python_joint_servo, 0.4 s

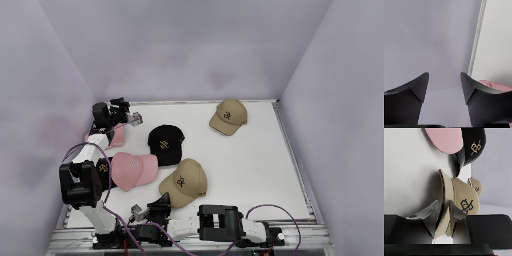R joints 89 127 74 -6 69 -19, 167 106 47, 93 18 -32, 35 -20 91, 22. L joints 5 106 79 8 28 89, 569 314 227, 87 -38 -30, -35 -5 -94, 60. Camera -92 -18 985, 56 0 -83, -2 -100 -1
right.servo_j([1.557, 2.211, 1.294, -0.099, 1.198, -0.325])
right.gripper.move(0.022)
left.servo_j([0.095, 1.857, 1.372, 0.138, 0.486, 1.552])
left.gripper.move(0.060)

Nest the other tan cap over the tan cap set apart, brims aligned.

right.servo_j([1.568, 2.212, 1.276, -0.094, 1.208, -0.322])
right.gripper.move(0.000)
